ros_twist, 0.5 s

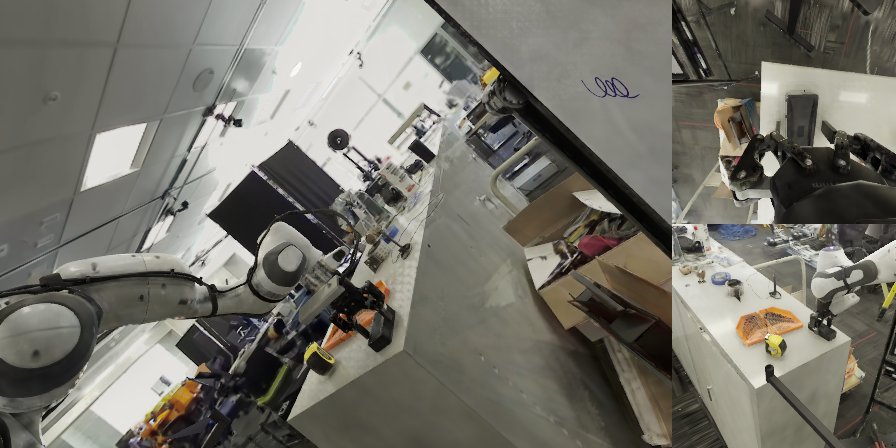R 568 206 23, 0 0 -100, -52 86 1, 74. Camera 228 -517 317, 55 83 -7, 52 -41 -75

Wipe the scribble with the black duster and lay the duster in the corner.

twist: {linear: {x: 0.000, y: 0.001, z: 0.000}, angular: {x: -0.01, y: 0.00, z: -0.01}}
gripper: {position: 0.009}
